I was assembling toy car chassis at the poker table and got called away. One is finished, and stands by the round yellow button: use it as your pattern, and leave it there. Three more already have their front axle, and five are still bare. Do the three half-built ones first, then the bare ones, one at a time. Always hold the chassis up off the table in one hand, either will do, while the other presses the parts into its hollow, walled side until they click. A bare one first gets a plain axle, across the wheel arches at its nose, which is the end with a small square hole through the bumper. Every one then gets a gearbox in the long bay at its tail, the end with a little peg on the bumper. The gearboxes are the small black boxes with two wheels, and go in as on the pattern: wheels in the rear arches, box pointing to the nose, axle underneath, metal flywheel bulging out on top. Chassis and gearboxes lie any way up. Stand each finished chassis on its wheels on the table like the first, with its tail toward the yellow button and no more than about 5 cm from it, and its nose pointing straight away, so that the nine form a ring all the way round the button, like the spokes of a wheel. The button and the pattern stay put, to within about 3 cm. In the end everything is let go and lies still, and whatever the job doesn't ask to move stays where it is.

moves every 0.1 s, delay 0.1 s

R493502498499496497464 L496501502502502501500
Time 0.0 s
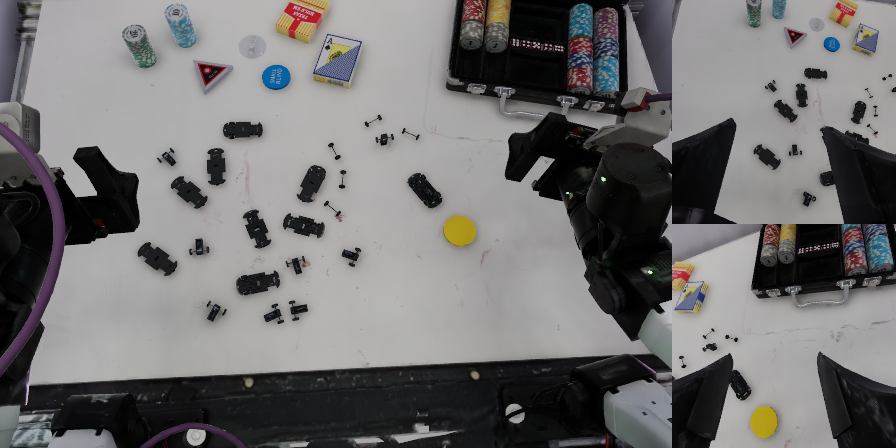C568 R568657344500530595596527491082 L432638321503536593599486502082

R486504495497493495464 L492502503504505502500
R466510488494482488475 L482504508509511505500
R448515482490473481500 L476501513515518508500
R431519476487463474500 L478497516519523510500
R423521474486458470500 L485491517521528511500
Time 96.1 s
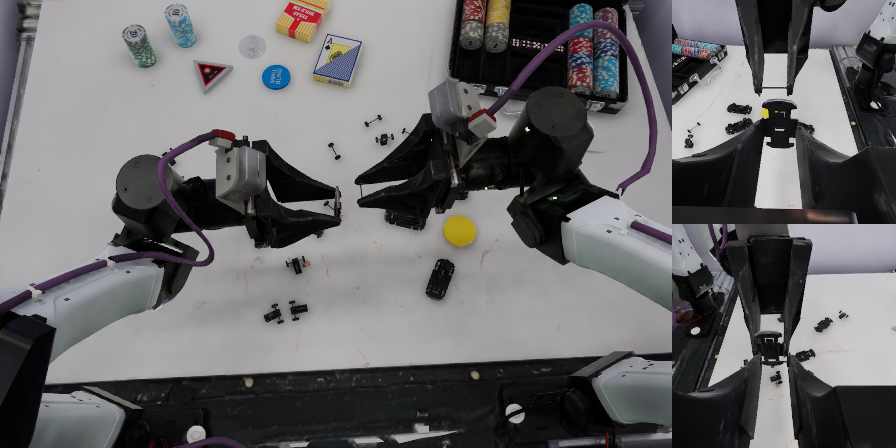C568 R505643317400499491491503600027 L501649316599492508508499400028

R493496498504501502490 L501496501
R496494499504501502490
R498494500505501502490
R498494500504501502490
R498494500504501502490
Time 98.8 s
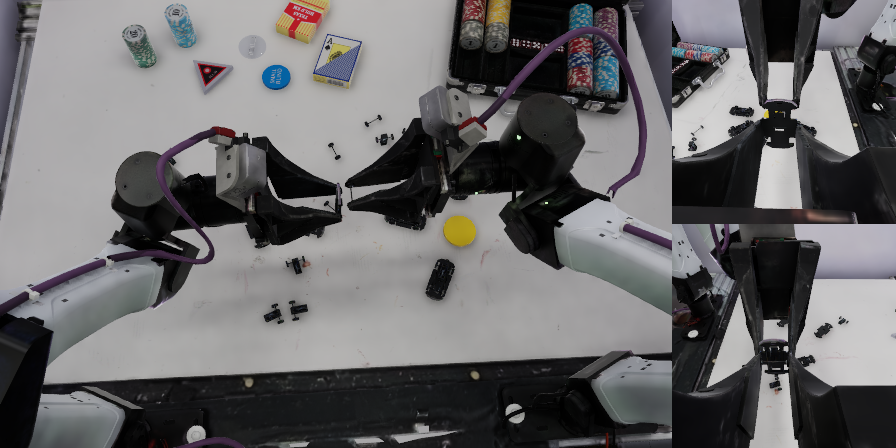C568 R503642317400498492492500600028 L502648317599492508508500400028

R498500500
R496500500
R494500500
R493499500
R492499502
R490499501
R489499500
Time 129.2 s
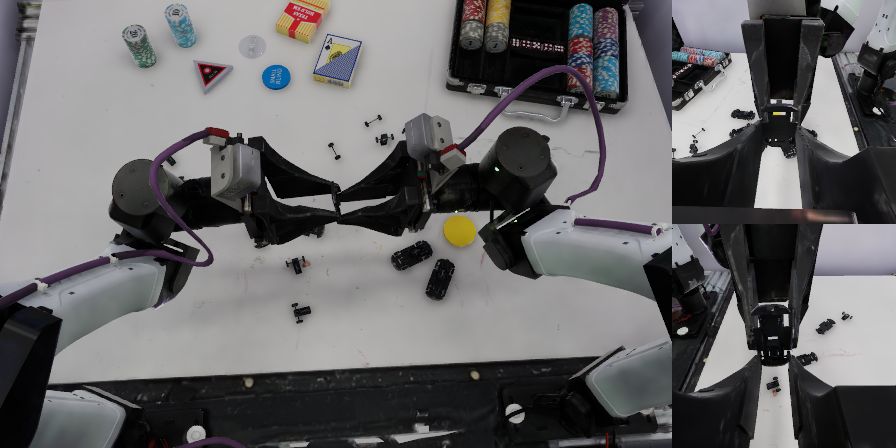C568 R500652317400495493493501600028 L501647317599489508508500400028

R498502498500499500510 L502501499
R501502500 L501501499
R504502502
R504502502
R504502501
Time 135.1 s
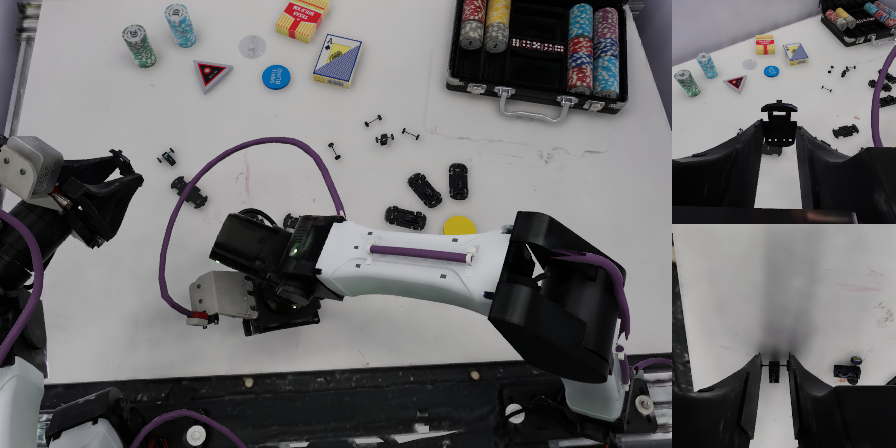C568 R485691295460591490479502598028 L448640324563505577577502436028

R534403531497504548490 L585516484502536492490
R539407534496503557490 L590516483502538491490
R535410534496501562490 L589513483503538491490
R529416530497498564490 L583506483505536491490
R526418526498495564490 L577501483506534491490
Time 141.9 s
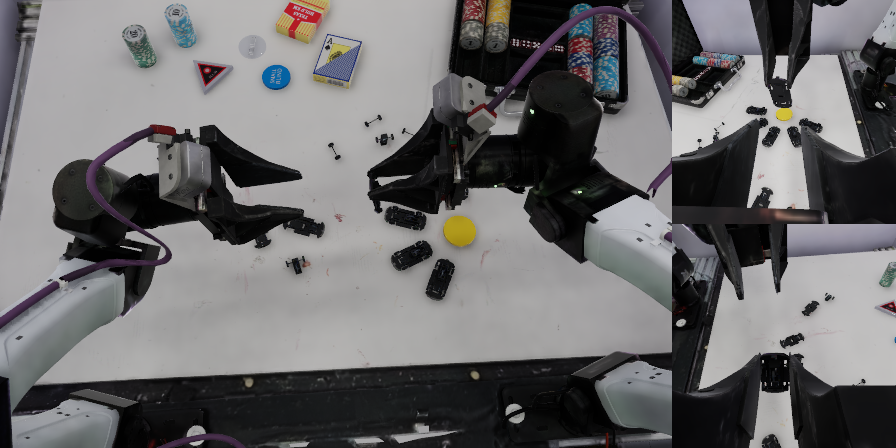C568 R512644322401515503504503600028 L490639315599491512512505401038

R569573486481516449490 L498509502492499504500
R579582483479519442490 L498507503494499503500
R585586481478520437490 L498504502497499501500
R587588480477521435490 L499501502
R583584482478520439490 L499499502
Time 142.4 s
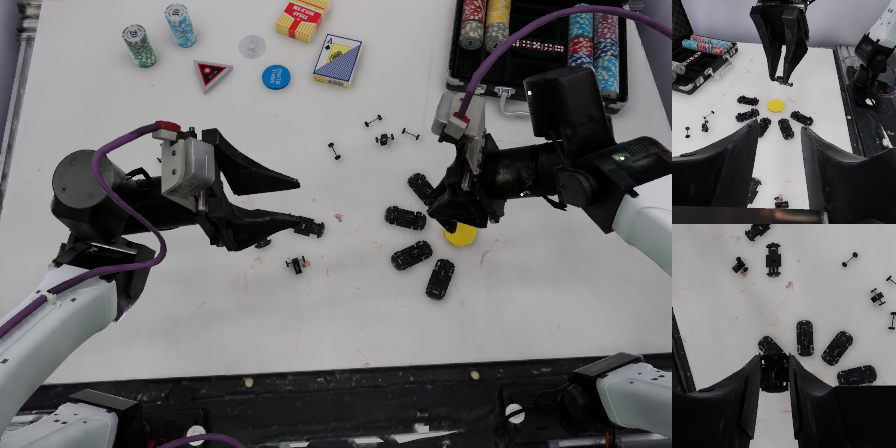C568 R535669323432571517535510593028 L490641314599495512512499401038

R579576484480519443490 L499499502
R563561486485514454490 L499499502
R550551486488512463490 L499499502
R534538486492507476490 L499499502
R522529485494504485490 L499499502
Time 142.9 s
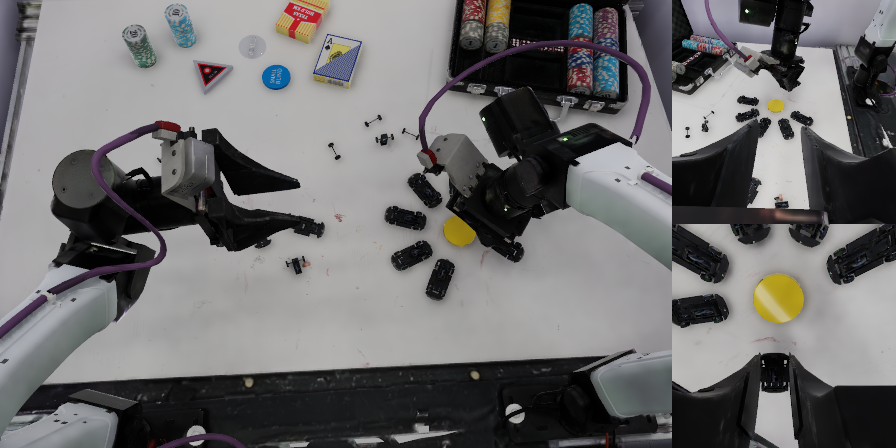C568 R556691322483598512555500584028 L490641314599495513512499401038

R512522488496502493490 L499499502
R505520490497500496490
R502520490496500498490
R502520488496499498490
R502515487495499499490
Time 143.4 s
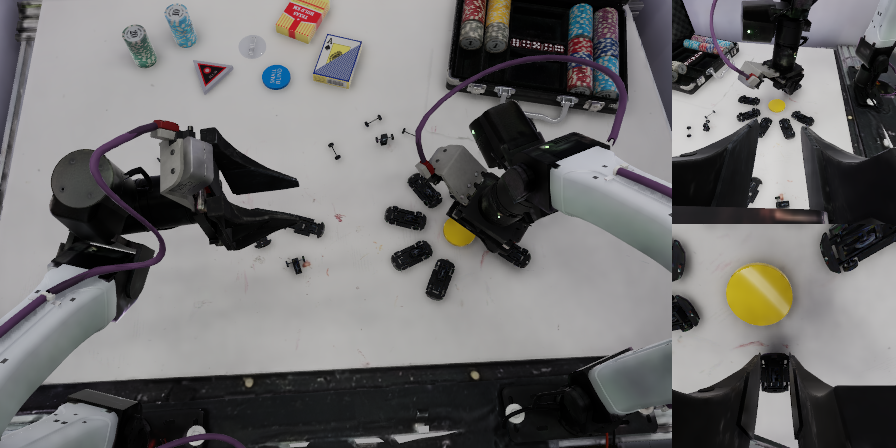C568 R558697323488598513557496582028 L489641315599495513513499401038

R502511486496499499490
R502508486495499499490
R502508485495499499490
R503508483494499499490
R503507483494498499490
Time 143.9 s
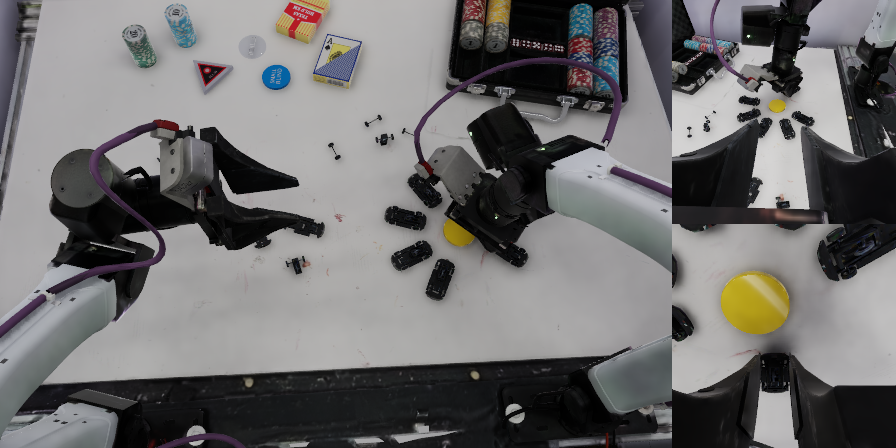C568 R558699323488598513557496582028 L489641315599495513513499401038

R503506484495498499490
R502504488496499499490
R501502492497499500490
R501500496
R500500496
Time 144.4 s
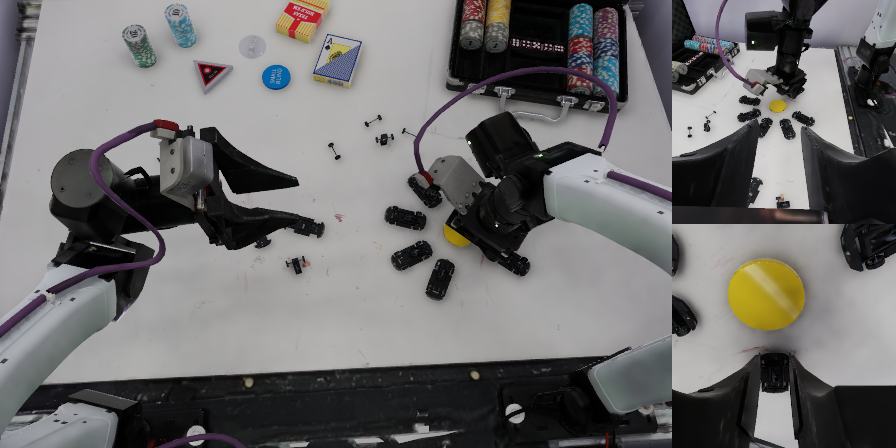C568 R559700320490599510556498583028 L489641315599495513513499401038

R500500498
hold
hold
hold
hold
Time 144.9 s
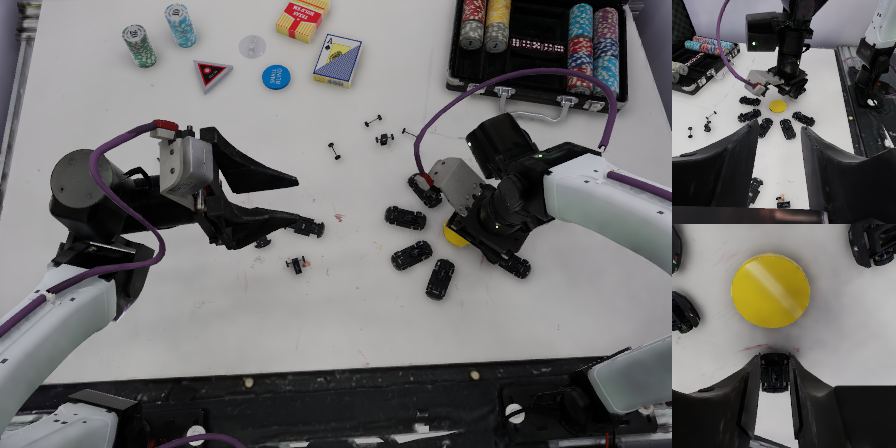C568 R559700319489599509556499583028 L489641315599494513513499401038

hold
R500499501500500500521 L493501501499497501500
R499499500500500500521 L485501502499494501500
R499499500500500500519 L467501502499485503500
L452502501498478504500
R499490506505500501500 L448508498497476505500
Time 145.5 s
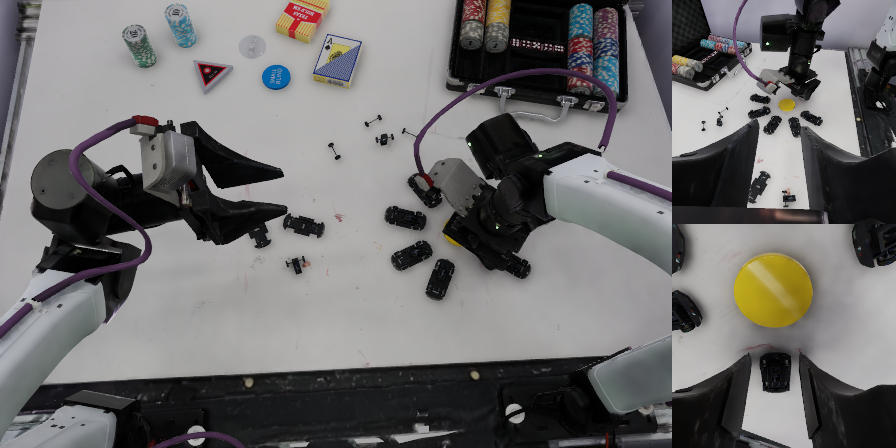C568 R559700319489599508556499583047 L478636317595494529530504405038

R497481509509500503500 L451518498494478505500
R496474509509500503500 L467527499490484504500
R495470508508500502500 L478530500489489503500
R479470507504497501506 L490528498490495502500
R461469509501495499506 L496524496492498501500
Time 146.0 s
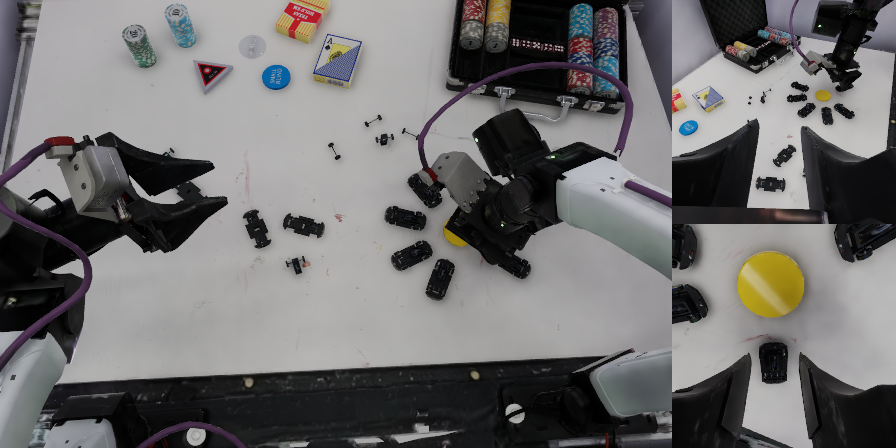C568 R558694320487598513555497583048 L467636318588497547547503412038

R437472513501492499505 L499521496494500501500
R425481513499492497500 L500519495495500501500
R423492510497493496500 L500518495496500501500
R423497510497494495500 L500517495496500501500
R423499511498495495500 L501514496497501501500
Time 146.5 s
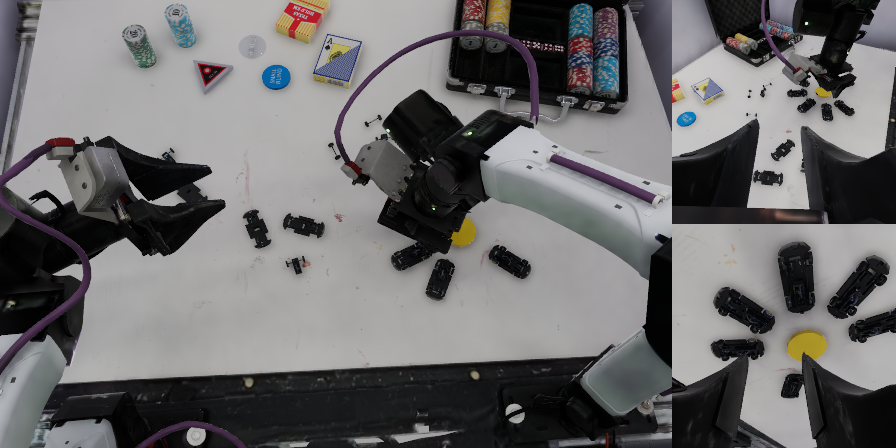C568 R528688323486599507539499592053 L466639317588499548548500412038

R422500512499495496500 L501508498
R427503511499495496500 L500503499
R434506509499495496500 L501502499
R449510507499496496500
R461513506499497496500
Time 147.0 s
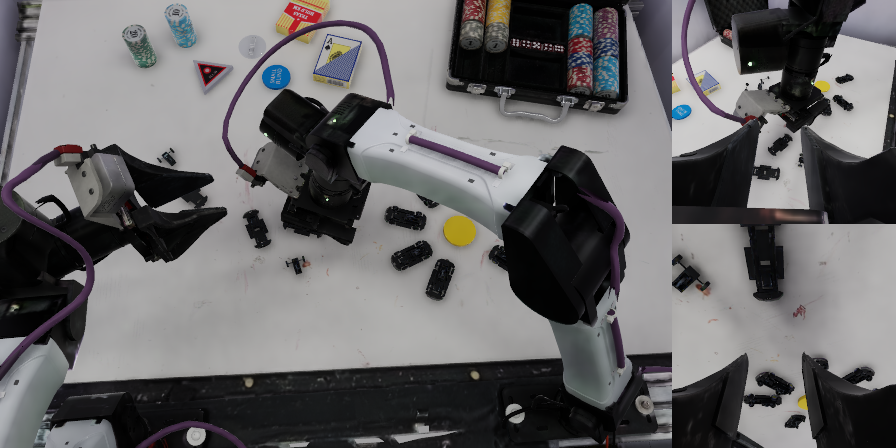C568 R496693327488599503527501596053 L466641317588500548548499412038

R479513504499499496500
R489511503
R495509503
R494508505
R493509506503502500500
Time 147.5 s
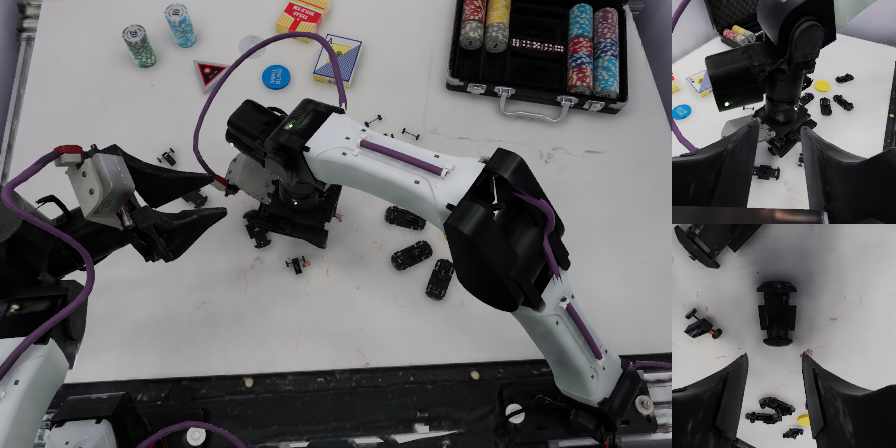C568 R494697327491600500526503597053 L466641317588500548548499412038

R492511507503502501500
R491507507504502501500
R492504506504502501500
R493503506504502501500
R494502505503501501500
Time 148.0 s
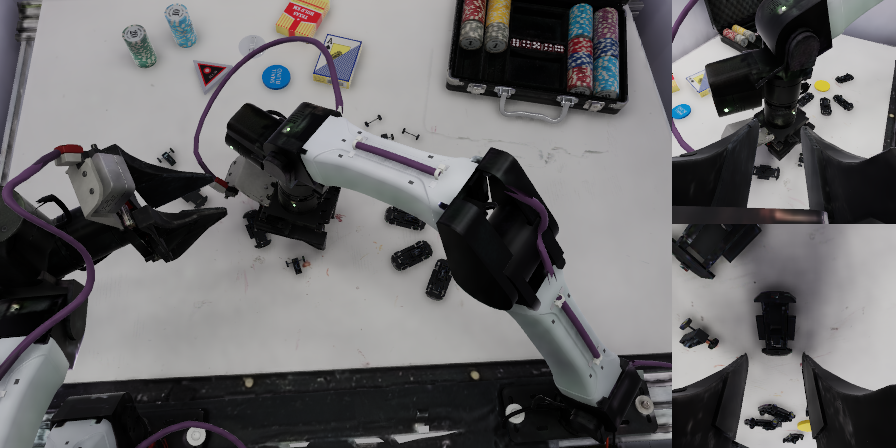C568 R493699327491600500526503597053 L466641317588500548548499412038

R494502504503501501500
R495502504503501500500
R495502503
R496502503
R497500503
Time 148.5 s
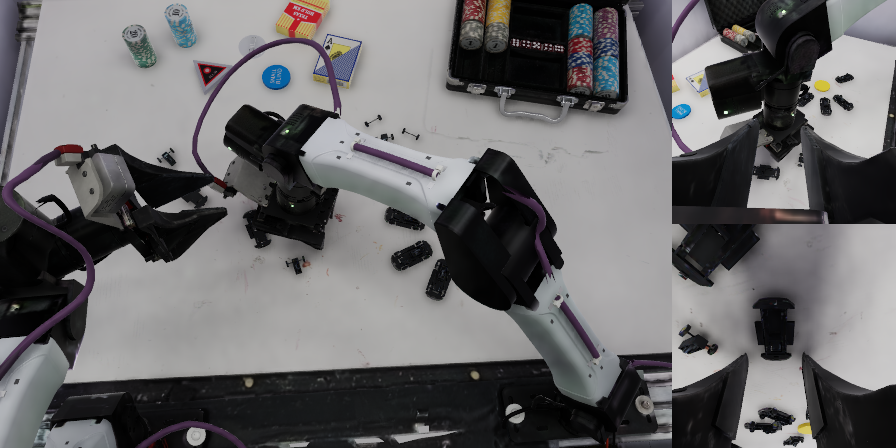C568 R492700327492600501527501596053 L466641317588500548548499412038

R497499503
R497499503
R498499502
hold
hold
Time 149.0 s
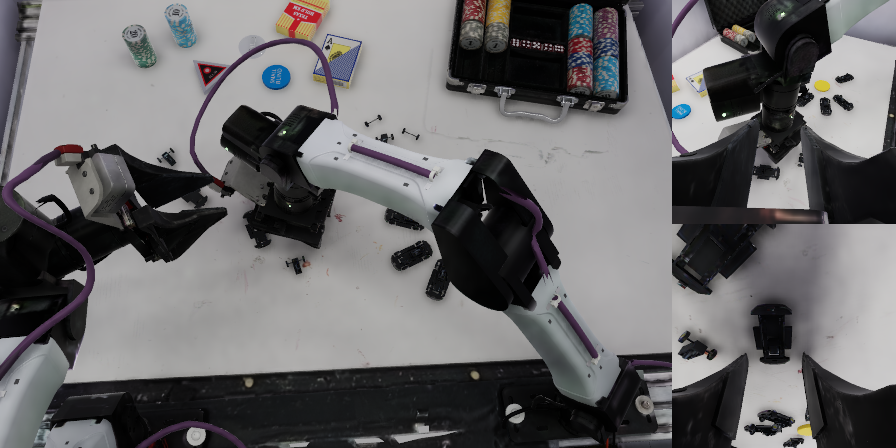C568 R491700328491600503527500596053 L466641317588500548548499412038

hold
R501499500500500500466
R501499500500500500466
R501499500500500500475
R501499500500500500493
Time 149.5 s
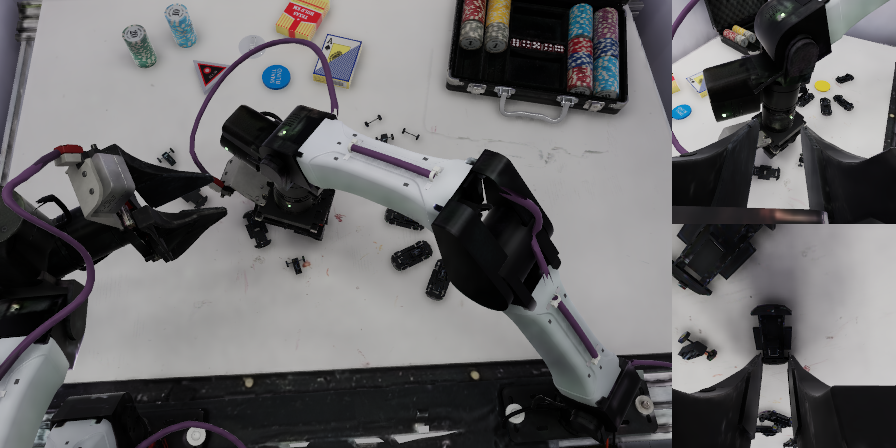C568 R491700328491600503527500596026 L466641317588500548548499412038

R501499500500500500493
R501499500500500500493
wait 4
R500493500501500502490
R499487501501500503490
R500480500501500503490
R501473499501500504490
R504453496503498515490
R508433492504496526490
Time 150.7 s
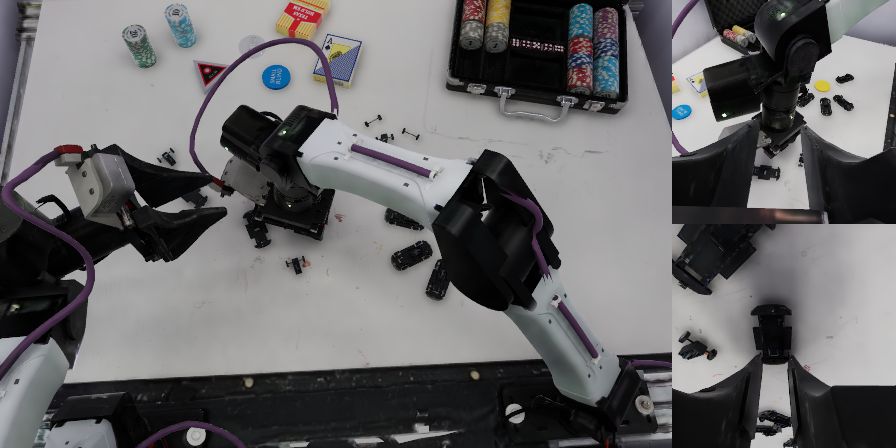C568 R493698327488599502527501596026 L466641317588500548548499412038

R510418486506492544490 L506500500500503499509
R504411491509489559490 L512500499500506499509
R498418493511487569490 L530499498501515497506
R491425494512484572490 L545497495502522496500
R485434492513482572490 L557494494504527495500
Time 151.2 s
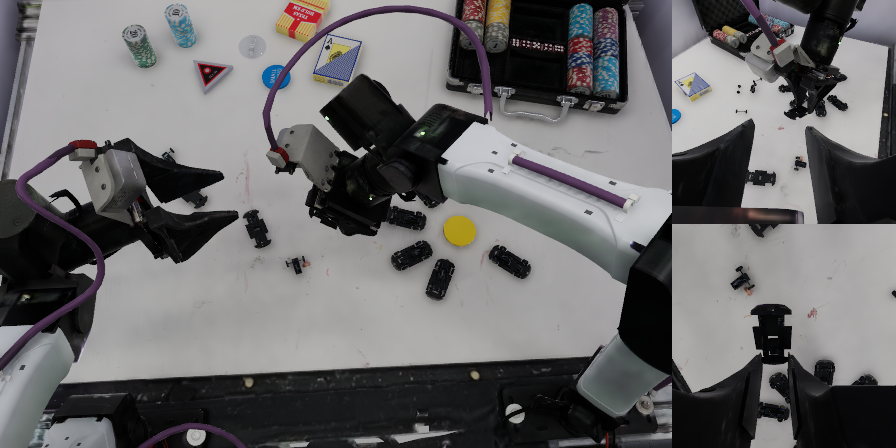C568 R503673321438578507521509597026 L474643317593499538537497407047

R484434490514480570490 L560488495506527494500
R485435490514481564490 L552479498510521494500
R488433490514482558490 L544471501513516493500
R491436489514484549490 L529473503511508494500
R496441487513486543490 L520478504509504496500
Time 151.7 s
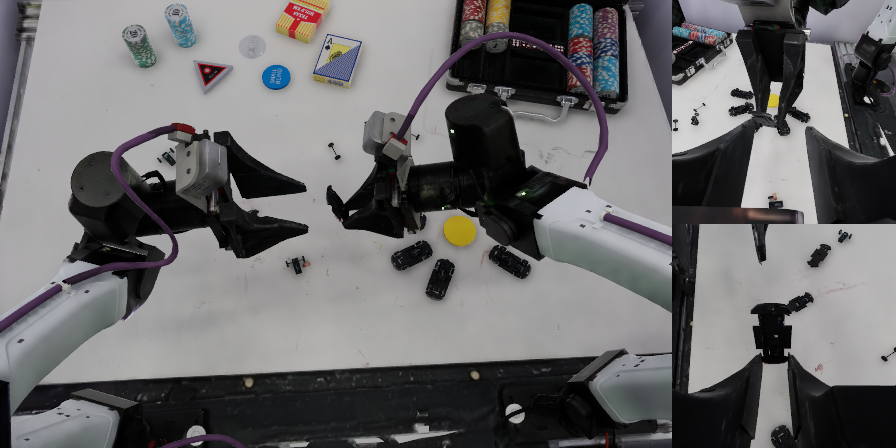C568 R501661320403523502505511599026 L494646315599495509509495401047

R500450487512488535490 L511482505506501497500
R502461488510490528490 L506483506505499498500
R504472490508492520490 L503486508504498498500
R504477491507494514490 L502487508504498498500
R504482493506496509504 L502487508503498498500
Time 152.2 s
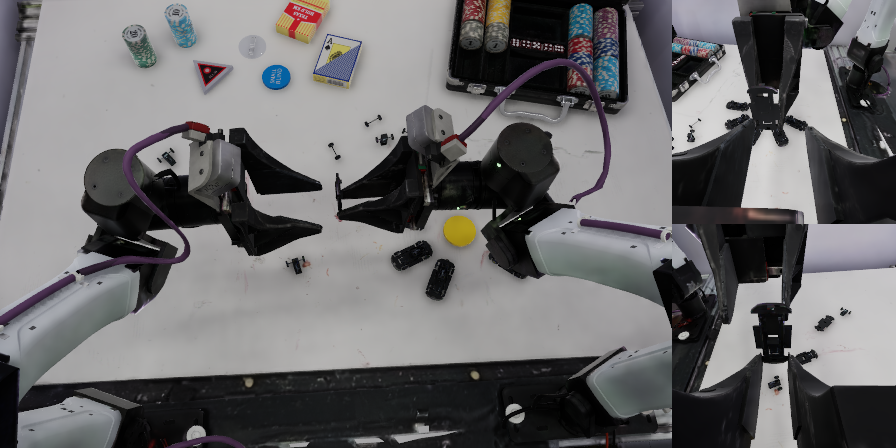C568 R500650318400492494494503600026 L496644314600494506506497400047

R503490494503497506500 L502487508503498498500
R503498496501498503490 L502489507503498498500
R503503498 L501493504
R503504498 L501498502
R503504499
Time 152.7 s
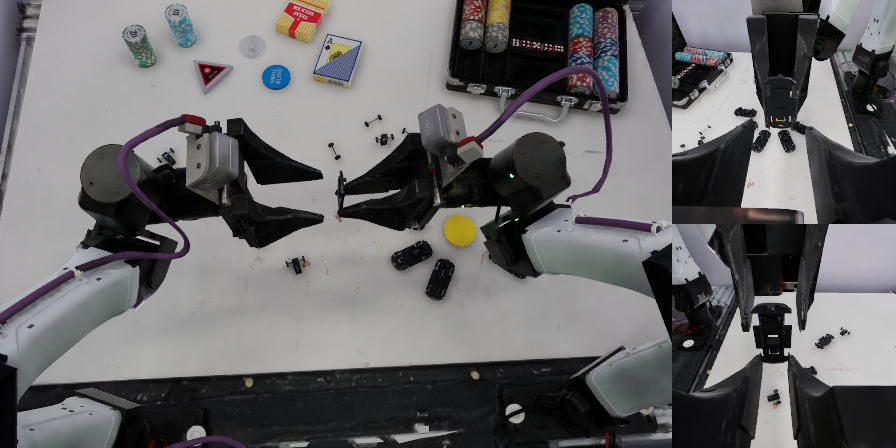C568 R501647316401487491491500600026 L496641316599492508508501400047

R502502499
hold
hold
hold
L504500500
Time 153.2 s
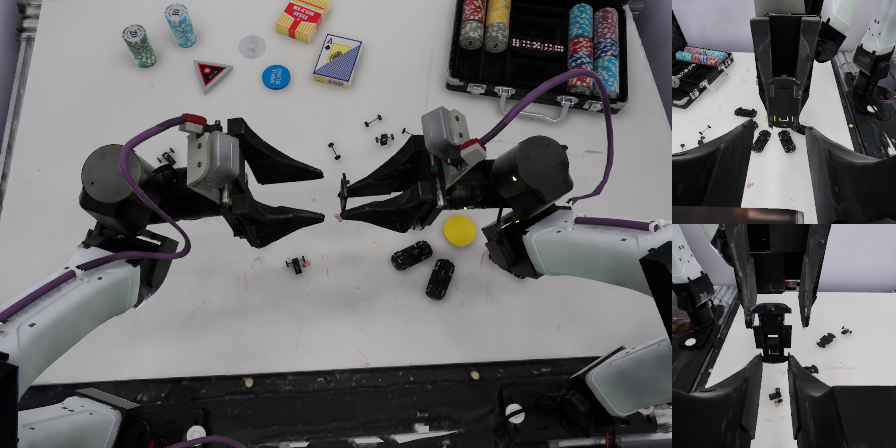C568 R501647316401487491491500600026 L496641316599491508508501400047

L509500500
L511500500
L511501501
L506503503
L502504503
L500505503
